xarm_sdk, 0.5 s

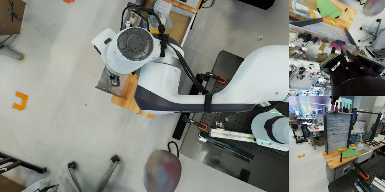R 742 90 532, 26 10 -96, -39 92 -1, 16. Camera 584 162 1259, 2 -5 -100, -91 -42 0
arm.set_servo_cartesian([742.0, 90.5, 531.8, -179.2, 16.4, -156.9])
arm.set_gripper_position(161)

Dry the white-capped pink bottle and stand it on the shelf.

arm.set_servo_cartesian([742.6, 90.1, 522.2, -179.1, 16.7, -157.0])
arm.set_gripper_position(3)
